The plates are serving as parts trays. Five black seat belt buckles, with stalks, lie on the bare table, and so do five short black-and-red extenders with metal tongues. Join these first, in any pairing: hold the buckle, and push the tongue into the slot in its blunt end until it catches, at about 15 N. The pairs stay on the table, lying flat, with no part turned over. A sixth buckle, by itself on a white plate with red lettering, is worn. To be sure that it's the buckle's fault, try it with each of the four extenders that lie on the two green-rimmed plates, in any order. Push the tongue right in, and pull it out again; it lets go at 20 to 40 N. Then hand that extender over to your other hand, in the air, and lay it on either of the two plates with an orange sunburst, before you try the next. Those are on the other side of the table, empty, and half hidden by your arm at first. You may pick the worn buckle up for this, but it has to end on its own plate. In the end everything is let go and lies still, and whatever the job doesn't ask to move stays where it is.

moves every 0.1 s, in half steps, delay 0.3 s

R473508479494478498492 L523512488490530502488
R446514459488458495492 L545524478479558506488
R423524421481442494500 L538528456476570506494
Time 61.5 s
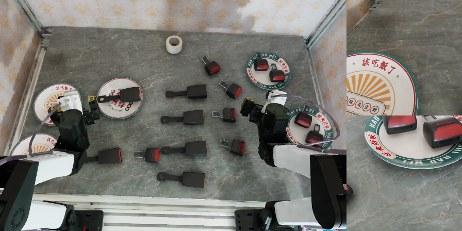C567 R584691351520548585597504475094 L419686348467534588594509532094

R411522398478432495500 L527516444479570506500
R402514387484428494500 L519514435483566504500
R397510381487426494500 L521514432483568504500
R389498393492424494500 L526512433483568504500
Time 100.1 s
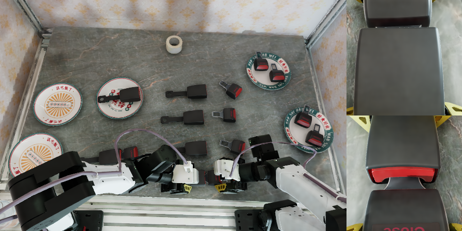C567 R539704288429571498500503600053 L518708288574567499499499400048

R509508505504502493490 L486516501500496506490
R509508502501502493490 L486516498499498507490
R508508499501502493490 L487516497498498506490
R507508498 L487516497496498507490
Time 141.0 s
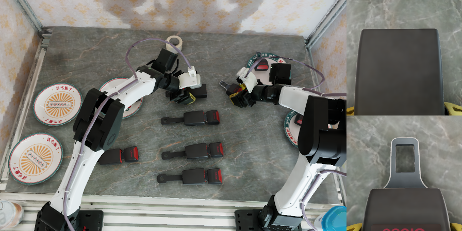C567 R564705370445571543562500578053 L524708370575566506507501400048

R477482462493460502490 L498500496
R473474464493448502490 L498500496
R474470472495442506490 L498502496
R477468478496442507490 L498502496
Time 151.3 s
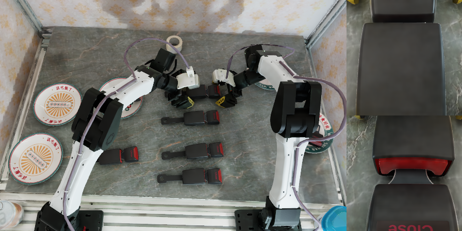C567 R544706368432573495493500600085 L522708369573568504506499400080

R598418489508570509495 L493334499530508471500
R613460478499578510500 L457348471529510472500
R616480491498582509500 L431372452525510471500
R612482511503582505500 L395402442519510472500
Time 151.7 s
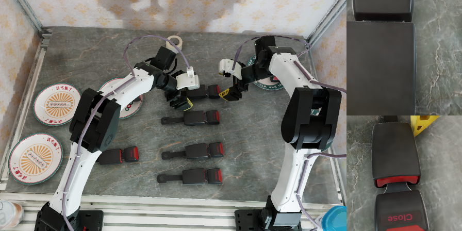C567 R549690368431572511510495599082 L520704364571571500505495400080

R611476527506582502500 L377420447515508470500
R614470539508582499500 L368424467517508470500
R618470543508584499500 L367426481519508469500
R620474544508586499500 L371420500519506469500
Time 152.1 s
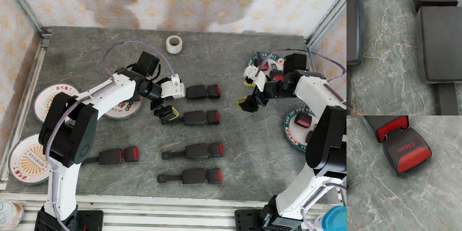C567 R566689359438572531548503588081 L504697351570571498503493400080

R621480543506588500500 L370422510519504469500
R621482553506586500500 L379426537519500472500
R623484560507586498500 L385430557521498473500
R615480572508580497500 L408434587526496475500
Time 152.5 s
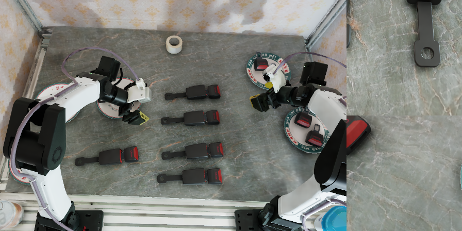C567 R582688360455574551578504563081 L478696347573569499506493400080

R608478579511574496500 L423450603529494478500
R594478588514560496500 L461484561517498480500
R581478596517548496500 L489500525506500481500
R560494580514534496500 L507490511506502481500
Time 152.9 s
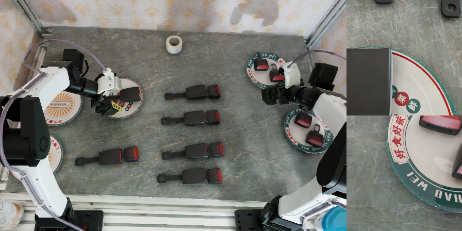C567 R594688364474576560594504534081 L459691354575566506511497401080

R541510563510522498500 L512476513508500481500
R529508549510514498500 L513468516511500481500
R526498543511512496500 L511468518511500481500
R525484542515510495500 L511468518511500481500
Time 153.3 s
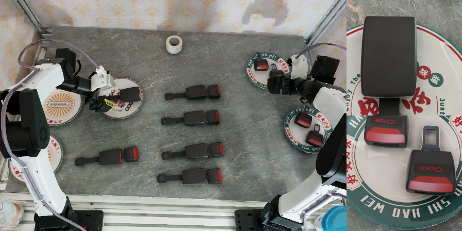C567 R603689372489576564599504512081 L452695359575566508513497401080

R525478542515508495500 L511468518511500481500
R523480541515508495500 L513470516510500482500
R523480541515508495500 L511474515509500487500
R520482535512506495500 L507480516509500489500
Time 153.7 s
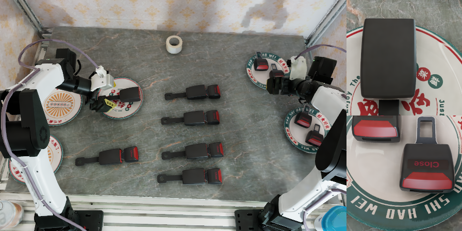C567 R604692372490578562599505509081 L452695359576564508512497401080

R515488526510504495500 L504484514508500494500
R508492515507502498500 L501490511505498497500
R502498507 L498494509
R500500503 L498496506
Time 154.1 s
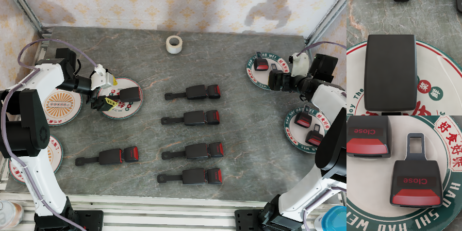C567 R606690376493575566600503507081 L454693360580559509512498401080

L497496503
R500504497 L496496502
R500504497 L497496500
R498502496 L497496500
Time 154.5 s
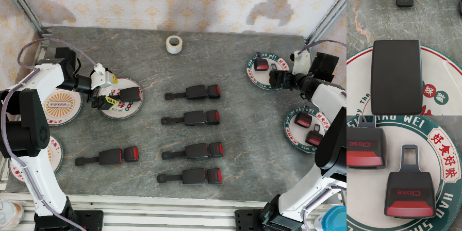C567 R607689378495573568600502506081 L455692361581558510512501401080

R497502497 L497496500
R497502497 L497496500
L497498500
R500502497
hold
R497502497
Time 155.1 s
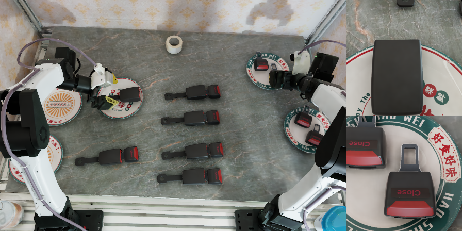C567 R607689378495573568600502506081 L454692361581558510512500401080

R502504504500500497494 L505504507503502503500
R505506510501502496494 L508510512506502502500
R505514512 L510512522509500502500
R505520515 L512518529510498503500
R507510519504502495500 L522536521506498502500
R508498525508504494500 L532554509502500501500
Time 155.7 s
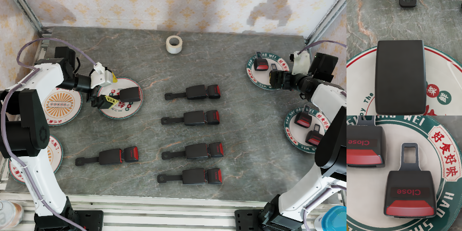C567 R607690378495574568600502506076 L454692362581558511513501401080

R505508531507502495500 L539570494494504500500
R502522538507502495500 L542584481487504502500
R499536538 L535582475485504503500
R496540533501502498500 L527576471485504503500
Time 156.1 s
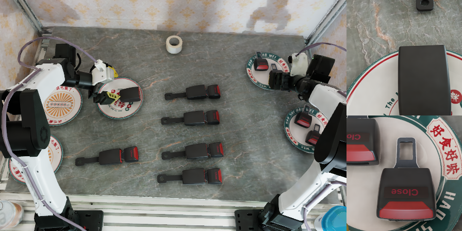C567 R608693379496574567600501505076 L456691367581557517515508401080

R498526527501500498500 L518562476487504502500
R499514526501500498500 L513554479489504504500
R501508514 L513552479489504504500
R499506507 L511550481489504504500
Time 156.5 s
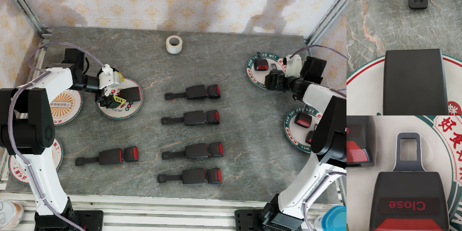C567 R607701383496574567600501506075 L460697365581557514513505401080

R497506503 L511548481489504504500
R497506503 L511546481489504504500
R499506502 L510540482492502503500
R499506502 L505526485
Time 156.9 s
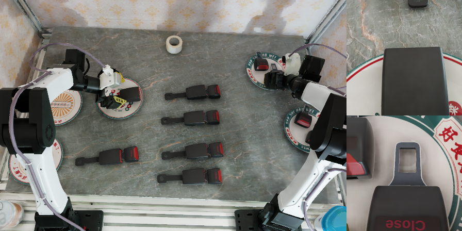C567 R607702385496574567600500506075 L460698365581557513513504401080

R499506502 L501512493
R500504503
R500504500
R501504498
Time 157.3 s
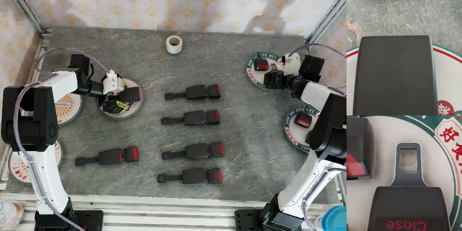C567 R607702385496574567600500506075 L461703362581558510512500401080

R503504497
R503502497
hold
hold
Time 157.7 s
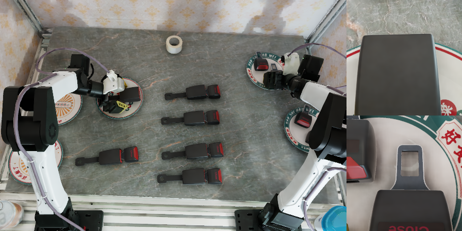C567 R607702386496574567600500506075 L461703363580559510512501401080

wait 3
R500502497500502500460 L500498500500500500460
R500502497500502500460 L500498500500500500460
R500500497500500500460 L500498500500500500460
R498500499500500500460 L500498500500500500460
R498500499500500500460 L500498500500500500460
R498500499500500500460 L500498500500500500460
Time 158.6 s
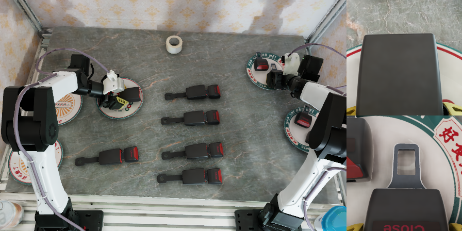C567 R607702385497574567600500505053 L461703363580559510512501401048

R491476489496494502490 L500468494500502500490
R481452479492490503490 L499438489503504500490
R465410476499476502490 L494416461507504501490
R451368474510464501490 L489392433510504501490
R421362448518448500490 L484384389508502499490
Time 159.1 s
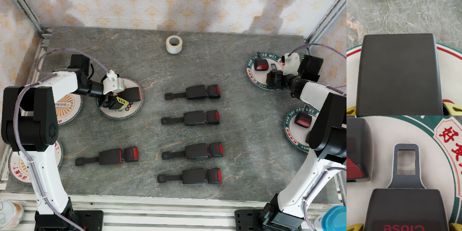C567 R607702385496574567600500505053 L461703363580559510512501401049

R399374424523438501490 L485382364507500495490
R379414389516432503490 L491386366508494494490
R368450374506428505490 L497392380510490495490
R360464378505426507490 L523392427519496493490
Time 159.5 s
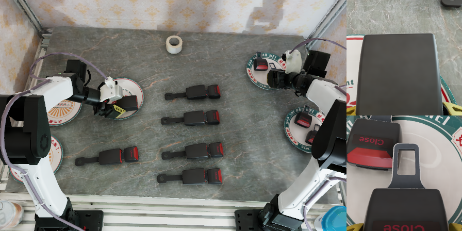C567 R602691380488575565599501517053 L460698349577563507512496401049

R356462388508426506490 L544388467529502491490
R349454400512426508490 L547428488520508488490
R345452407513426509490 L543468487508508488490
R344454412512426510490 L524484494503504490490
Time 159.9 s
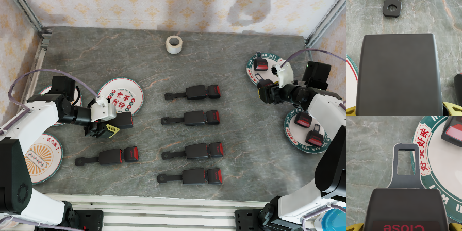C567 R585686362468574559589503545053 L459686330576565511516498401049

R345456410511426512490 L516478503506502490490
R347464411508428512490 L514470512512502489490
R350470411505428512490 L512468513512504489490
R347468414505428512490 L514468512512504489490
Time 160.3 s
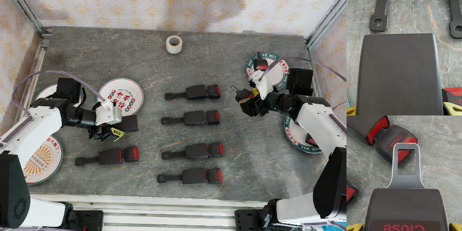C567 R563682350449572546570503572053 L463685326576565509513498401049

R349464418505430512490 L514468512512504489490
R346458434504430514490 L514468512512504489490
R344454451505430515490 L512468510509504489490
R346456471505436515490 L509470508508502491490
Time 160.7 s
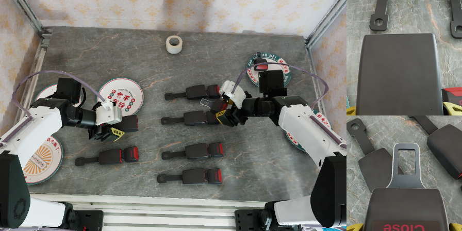C567 R540682339435572526541504591053 L463685326576565509513498401049

R352460476505440515490 L508474506508502494490
R370466486507452514490 L506478508507502495490
R386470495507464514490 L503480508507502498490
R425488483501474511490 L500484506507500498490
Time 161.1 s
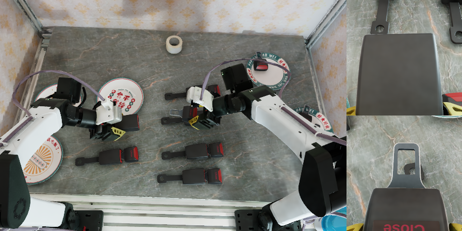C567 R515679334429570505509502600053 L464683327578562509512499401049

R451500471495480509490 L499492502
R475498474495486509490
R482488482497488510490 L498504499
R486482486498490512490 L497508497
